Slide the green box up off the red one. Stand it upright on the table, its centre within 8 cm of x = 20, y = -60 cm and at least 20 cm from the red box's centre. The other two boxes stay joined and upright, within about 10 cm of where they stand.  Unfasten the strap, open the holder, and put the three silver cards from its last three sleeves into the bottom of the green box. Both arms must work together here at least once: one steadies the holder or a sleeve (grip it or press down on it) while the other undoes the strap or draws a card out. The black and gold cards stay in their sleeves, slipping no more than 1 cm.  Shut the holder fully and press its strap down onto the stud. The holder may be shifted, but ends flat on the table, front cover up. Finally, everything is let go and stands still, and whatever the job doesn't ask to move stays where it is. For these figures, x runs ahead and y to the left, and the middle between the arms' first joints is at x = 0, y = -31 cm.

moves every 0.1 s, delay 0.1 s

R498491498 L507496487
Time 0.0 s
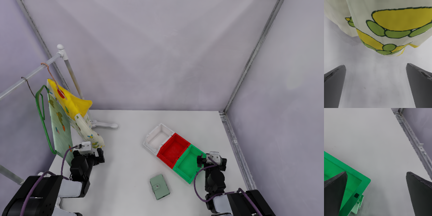C546 R573692348522504597595478479085 L407704356486527595599501514085

R495481496499501501500 L513492474
R493471495499502502500 L519488463
R494475497 L515487470
R496495498491505503494 L514492470
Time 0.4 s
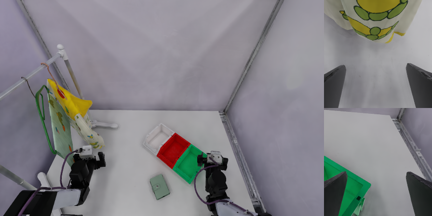C546 R571680347521498598596482478085 L413699348489523597599501511085

R498514496484507505494 L514501466495497499500
R497515496483508507495 L519504458493497499500
R499507496488508506500 L512505465493496499500
R498501494489510509494 L506512471485496496493
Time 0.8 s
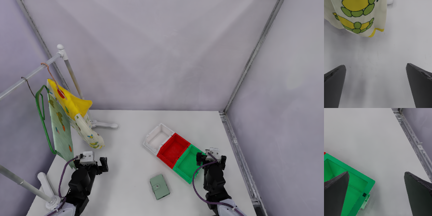C546 R569683346526512596596482477080 L421691339493518598600498508085

R496504491486512511494 L501520474476497494493
R492503489485514513491 L506519474471500491489
R492502486484516514494 L513507475472503487493
R493507483482518514491 L518505473473504485489
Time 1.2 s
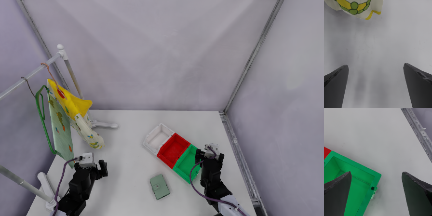C546 R564682344532528590595491469069 L423693333494538592599491510072

R494511481480519513494 L520509470471505484493
R495513479480519512491 L521511468470506484489
R495512477480519512494 L521507469471506483493
R496510476481519512490 L522503470472505483489
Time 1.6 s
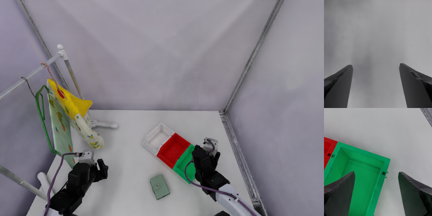C546 R560684342538547580591496460059 L427694327504557582598481508061

R495508476482519512494 L523501470473505482493
R494507476482518512491 L525499470474506482489
R492506475482518512494 L524497470475506482493
R490506475482517513490 L525495470475506482490
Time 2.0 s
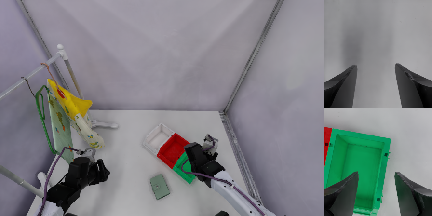C546 R557685338542563565584499446049 L433694320517573566595469510049

R489505475481516513494 L525492470475506482493
R493505479486512509500 L526491471475505481489
R497503483490508505500 L526490471475505481493
R501502487494505502500 L525490471477505482489
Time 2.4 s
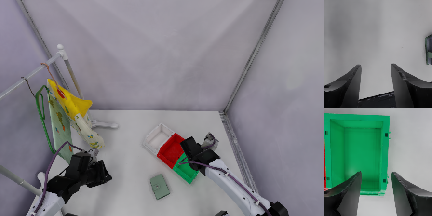C546 R554686334542576550577500436043 L439694314532583546590458514037

R502499491497503501500 L522489474479505483493
R501497495 L519488477483504485495
R501496497 L514488484488503489500
R501496498 L513488486490502490493
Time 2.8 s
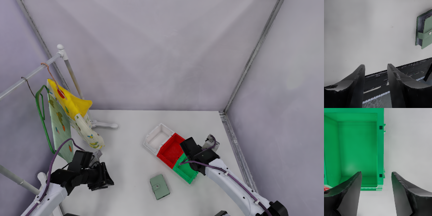C546 R554687332542577547576499435043 L444694308543585530585451519031

R501497499 L512489488491502491493
L512489489490502491495
L512489489490502491500
L512488489490502491500
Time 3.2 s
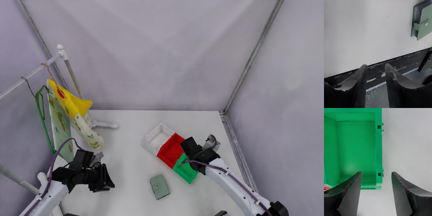C546 R554686331542578547575498434043 L446693305548585521583448521025

L511488490491501491500
L508488492493501493500
L506489494495500494500
L505489496497500495500
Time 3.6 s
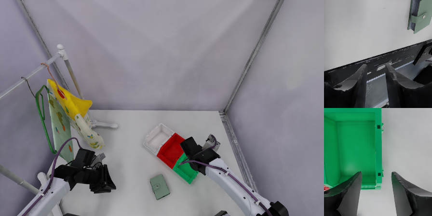C546 R554686331542578547575498434043 L448693303551584517581446523025

L504490497498500496500
L504490497498500496500
L503492498498500497500
L502495498
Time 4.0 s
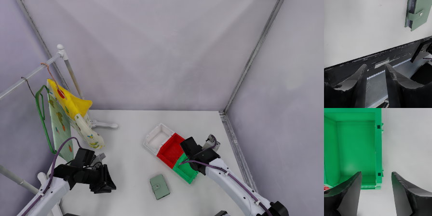C546 R554686331542578547575498434043 L448691303554583516579444523025

L501498498
hold
hold
hold
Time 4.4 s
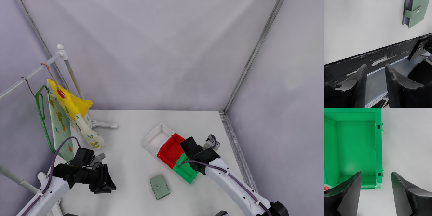C546 R554686331542578547575498434043 L449690302555582515579443524025

hold
R506508507496499503500
R512517513492499507500
R515526516489498510500
R516533516486497511500
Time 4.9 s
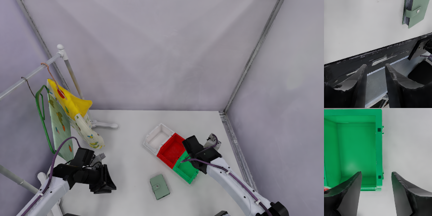C546 R558688334541580544574499432043 L449690302555582515579443524025

R505528510489495509500
R499529505492494506500
R495528502495495504500
R497529500496496503500
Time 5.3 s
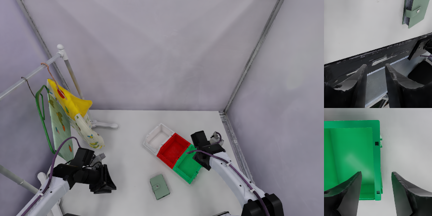C546 R560694337535585539575499434043 L449690302555582515579443524025

R498524500496498503500
R499520500497498502500
R500518501498499502500
R501520499498499502500
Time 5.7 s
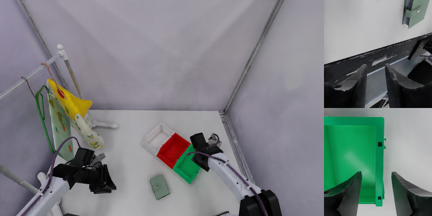C546 R559698338534586539577499436043 L449690302555582515579443524025

R501522498497500502500
R501521498497500502500
R501520499497500502500
R501518498497500501500
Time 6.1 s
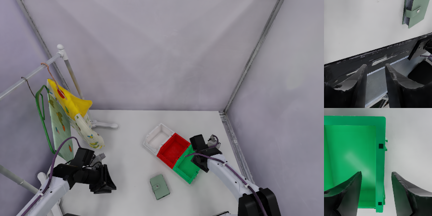C546 R559701337533586539577499436043 L449690302555582515579443524025

R501515498497500501500
R502513498497500501500
R502511497497500501500
R502511496496500501500
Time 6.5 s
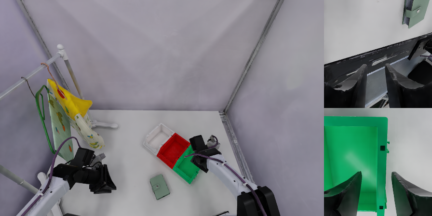C546 R559702338533586540577500436043 L449690302555582515579443524025

R502511496496500501500
R502511495496500501500
R502510496496500501500
R501506497
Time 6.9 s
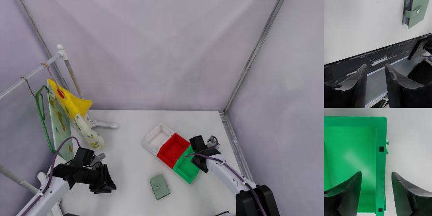C546 R560705337533587537576498436043 L449690303555582515579443524025

R500502500
hold
R499500500501500500460
R500500500501500500460
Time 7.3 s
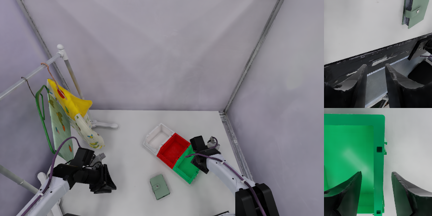C546 R560705337532587536577498436029 L449690303555582515579443524025

R500500500500500500471
R500500498499499500491
R501500497499500499491
R501500497499500499491
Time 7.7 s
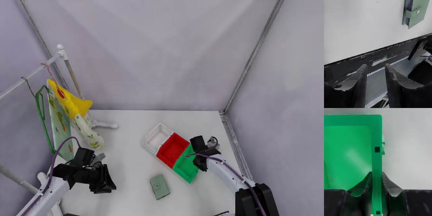C546 R560705337532587537576500435011 L449690303554582515579443524025

R501500497
R501500497
R501500497
R501500497
R501500497
R501500497
R502500497
R502500497
R502500497
R501500498
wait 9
R501490500
R501480500
R500470501
R499463504
R496458507
